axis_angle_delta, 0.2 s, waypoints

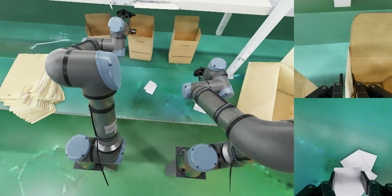R 390 -332 74, 0 -1 -100, 25 -97 1, 52. L 767 150 217, 71 -5 -71, -8 -100 0, 17. Camera -120 -22 955, 47 1 -88, 7 -100 2

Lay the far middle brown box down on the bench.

right gripper: 4.2
left position: 0.3 -0.1 -0.1; gripper: 0.0
